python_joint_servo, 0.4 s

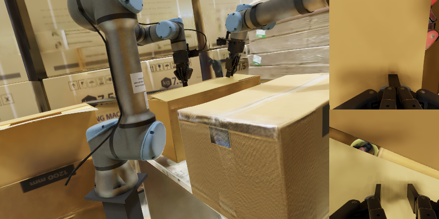R joints -38 -129 -52 -71 98 -23, 594 117 277, 9 33 -94, 97 -26 1, 39. L joints -93 -92 -98 -80 90 31, 492 326 263, 0 -1 -100, -57 -82 0, 1. Camera -561 2 389, 90 39 -20, 36 -92 -18
right.servo_j([-0.666, -2.251, -0.906, -1.230, 1.709, -0.398])
right.gripper.move(0.039)
left.servo_j([-1.617, -1.601, -1.710, -1.396, 1.572, 0.549])
left.gripper.move(0.001)

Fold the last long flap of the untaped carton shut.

right.servo_j([-0.665, -2.252, -0.912, -1.224, 1.707, -0.397])
left.servo_j([-1.617, -1.601, -1.706, -1.401, 1.571, 0.549])
left.gripper.move(0.000)
